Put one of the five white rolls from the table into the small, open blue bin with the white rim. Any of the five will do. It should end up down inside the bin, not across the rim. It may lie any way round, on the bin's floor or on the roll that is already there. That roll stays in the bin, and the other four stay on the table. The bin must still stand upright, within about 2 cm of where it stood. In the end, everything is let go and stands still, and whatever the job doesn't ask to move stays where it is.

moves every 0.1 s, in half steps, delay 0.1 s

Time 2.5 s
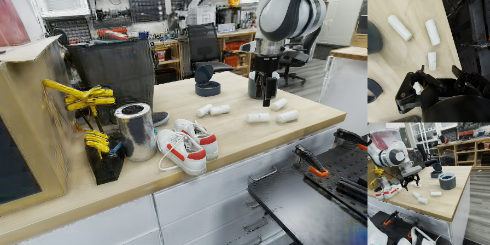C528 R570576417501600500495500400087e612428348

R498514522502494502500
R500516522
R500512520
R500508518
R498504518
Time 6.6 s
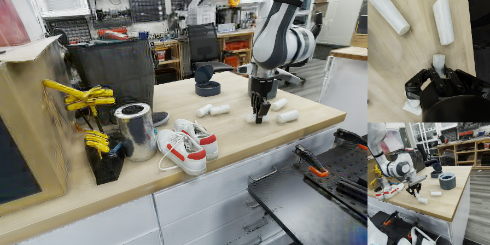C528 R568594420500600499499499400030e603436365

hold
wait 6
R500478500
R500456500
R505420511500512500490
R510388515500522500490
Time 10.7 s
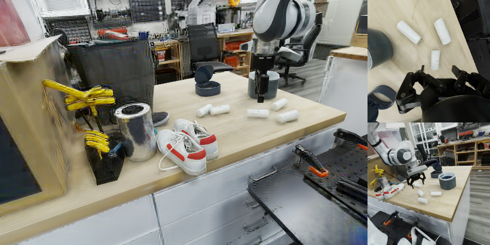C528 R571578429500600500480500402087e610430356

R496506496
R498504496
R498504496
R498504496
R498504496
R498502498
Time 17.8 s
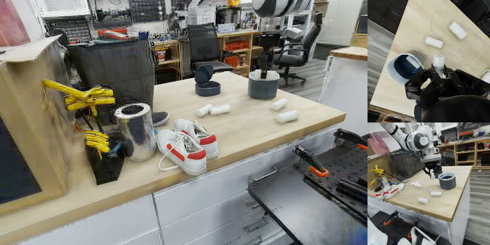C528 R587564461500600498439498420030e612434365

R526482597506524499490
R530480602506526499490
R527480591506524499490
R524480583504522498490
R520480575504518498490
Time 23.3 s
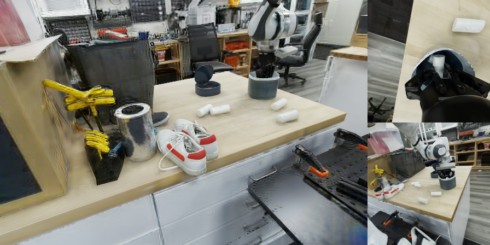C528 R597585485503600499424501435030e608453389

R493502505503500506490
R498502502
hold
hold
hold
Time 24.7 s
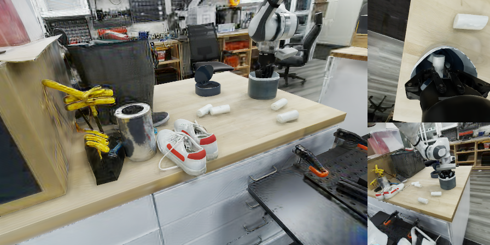C528 R597586486500600500424500435036e609453389

R500496500500500500505
hold
hold
hold
hold
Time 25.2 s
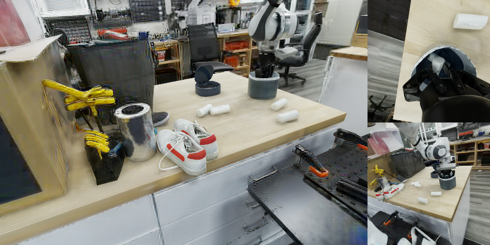C528 R597585486500600501424500435042e609452388

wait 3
R500478498
R500456498
R500418496
R501388494
R505366490
R507354491
R511368491496500496540
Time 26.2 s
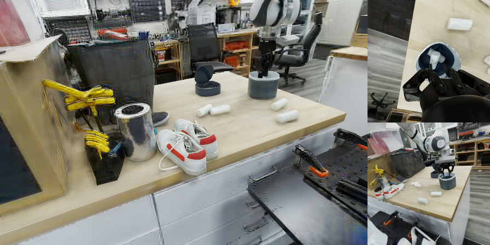C528 R595569487497600501424499435042e611447383

R513386493497500494540
R514430497497500492540
R516466500497502492533
R516494504497502490524
R516504504497502490515
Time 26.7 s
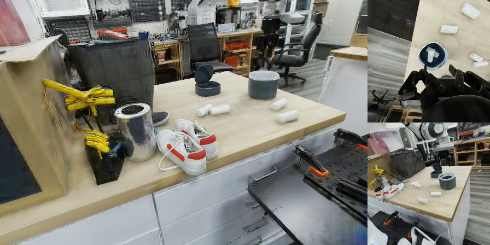C528 R595552486496600501425497434077e613440375

R515506506497502490506
R514506505497502490500
R511506507497502492500
R505504509
R501502510
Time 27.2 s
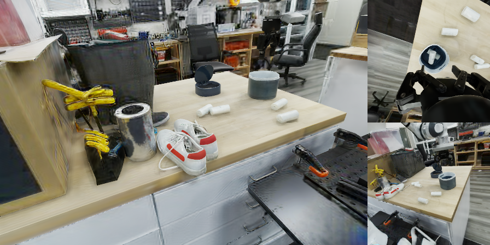C528 R597552485500600500424499435087e613440375

R499500508
R499500506
hold
hold
hold
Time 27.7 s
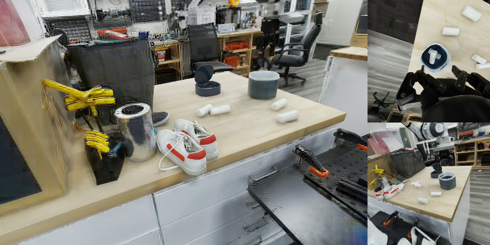C528 R597552487500600499424500435087e612441377

hold
hold
hold
hold
hold
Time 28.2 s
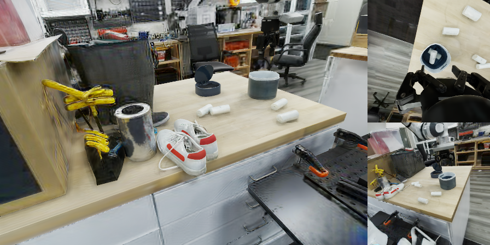C528 R597552487500600499424500435087e612441377

hold
hold
hold
hold
hold
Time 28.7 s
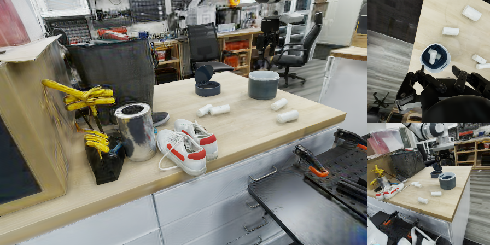C528 R597552487500600499424500435087e612441377

hold
hold
hold
hold
hold
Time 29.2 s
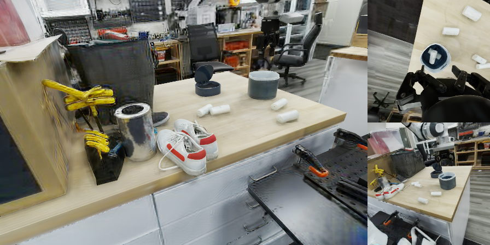C528 R597552487500600499424500435087e612441377

done
